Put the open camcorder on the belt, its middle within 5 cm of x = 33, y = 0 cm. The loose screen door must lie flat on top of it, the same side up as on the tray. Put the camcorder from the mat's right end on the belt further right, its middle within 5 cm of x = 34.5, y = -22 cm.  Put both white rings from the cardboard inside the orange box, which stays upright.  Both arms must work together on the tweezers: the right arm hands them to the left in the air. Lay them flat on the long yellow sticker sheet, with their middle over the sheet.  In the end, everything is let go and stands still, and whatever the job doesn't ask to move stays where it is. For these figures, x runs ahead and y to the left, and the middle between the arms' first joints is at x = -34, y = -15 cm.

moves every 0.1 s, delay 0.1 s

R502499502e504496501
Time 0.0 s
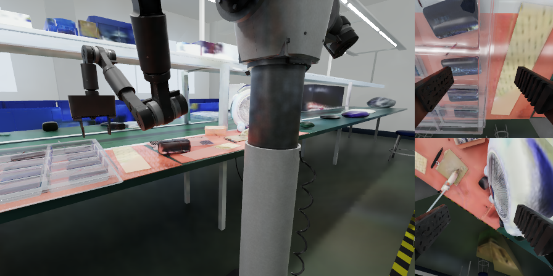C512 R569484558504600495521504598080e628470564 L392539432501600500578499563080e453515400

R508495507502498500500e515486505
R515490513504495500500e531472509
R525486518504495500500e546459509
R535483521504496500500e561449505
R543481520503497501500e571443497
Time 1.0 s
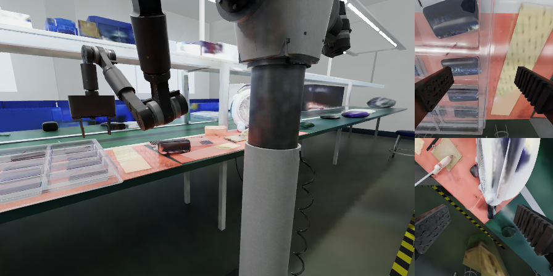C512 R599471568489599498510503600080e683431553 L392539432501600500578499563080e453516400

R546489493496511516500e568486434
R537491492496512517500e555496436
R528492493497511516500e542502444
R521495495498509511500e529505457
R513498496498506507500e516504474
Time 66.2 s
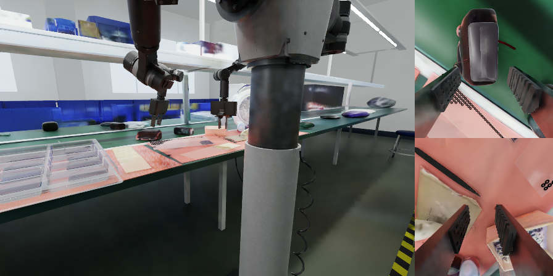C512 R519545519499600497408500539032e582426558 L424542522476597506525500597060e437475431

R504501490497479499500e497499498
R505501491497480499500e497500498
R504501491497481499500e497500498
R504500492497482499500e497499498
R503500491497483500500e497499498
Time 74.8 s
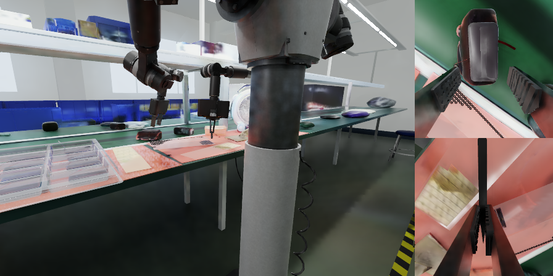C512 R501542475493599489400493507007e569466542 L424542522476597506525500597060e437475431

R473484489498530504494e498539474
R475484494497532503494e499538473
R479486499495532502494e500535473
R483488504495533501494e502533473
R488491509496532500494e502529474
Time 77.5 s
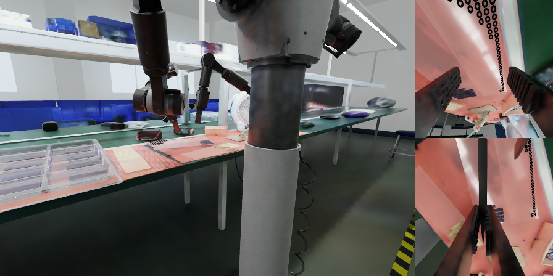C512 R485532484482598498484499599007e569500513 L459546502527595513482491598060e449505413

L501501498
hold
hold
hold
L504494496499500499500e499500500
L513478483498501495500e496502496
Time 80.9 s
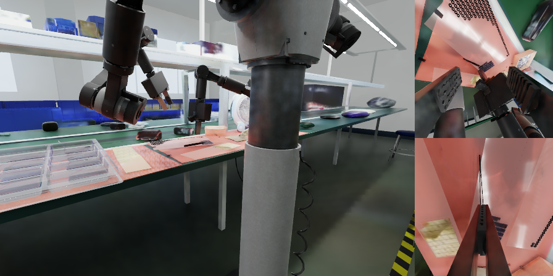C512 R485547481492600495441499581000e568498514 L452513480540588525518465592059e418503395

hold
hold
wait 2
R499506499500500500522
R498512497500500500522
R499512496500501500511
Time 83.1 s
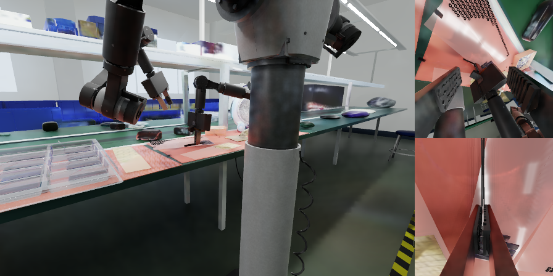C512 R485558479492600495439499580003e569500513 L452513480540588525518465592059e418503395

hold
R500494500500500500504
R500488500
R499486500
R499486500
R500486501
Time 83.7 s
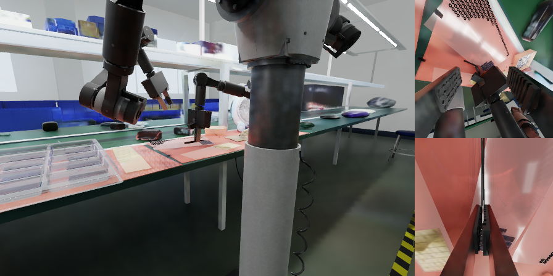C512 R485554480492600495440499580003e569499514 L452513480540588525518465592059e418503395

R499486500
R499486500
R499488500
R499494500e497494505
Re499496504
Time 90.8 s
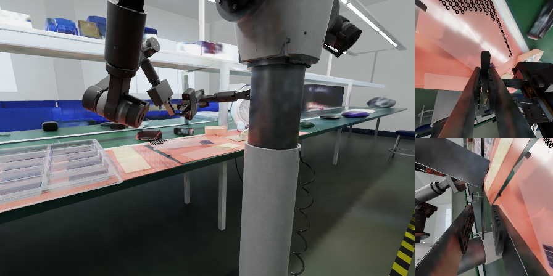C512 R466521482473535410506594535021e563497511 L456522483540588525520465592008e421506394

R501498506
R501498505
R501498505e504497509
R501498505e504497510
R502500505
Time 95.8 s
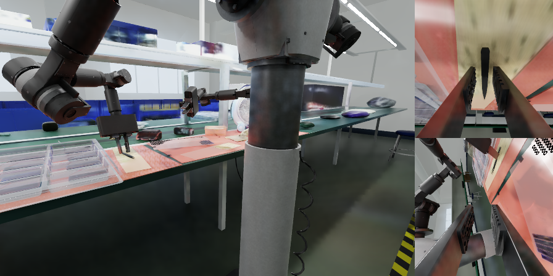C512 R468518489473535410506594534022e565495518 L414557438524594477571499571021e393492369

L500494500
L500488500
L499486500
L499486501
L499485501e501501503
L500485501e502501503
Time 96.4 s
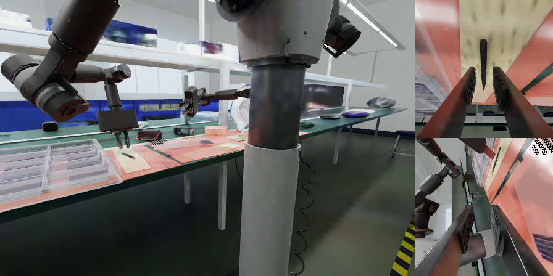C512 R468518489473535410506594534022e565495518 L414551438524594476571500571021e392491370

L501486501
L500486501
L499491501
L500497500
hold
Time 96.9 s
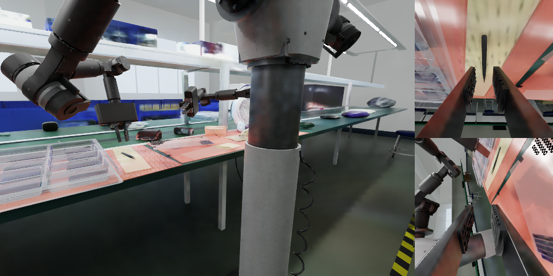C512 R468518489473535410506594534022e565495518 L414545438525594476571499571021e392490371

hold
hold
hold
hold
hold
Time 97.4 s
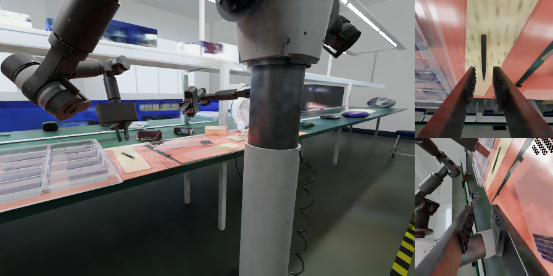C512 R468518489473535410506594534022e565495518 L415545438525594476571499571021e392490371

hold
hold
hold
hold
hold
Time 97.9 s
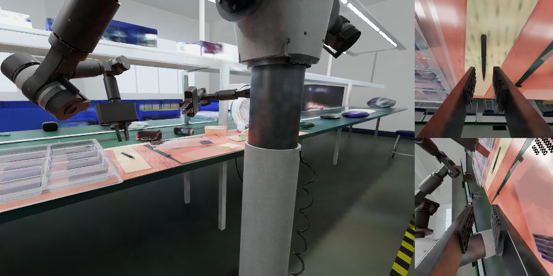C512 R468518489473535410506594534022e565495518 L415545438525594476571499571021e392490371

hold
hold
hold
hold
hold
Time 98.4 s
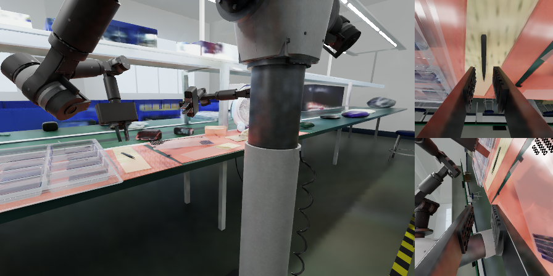C512 R468518489473535410506594534022e565495518 L415545438525594476571499571021e392490371

done
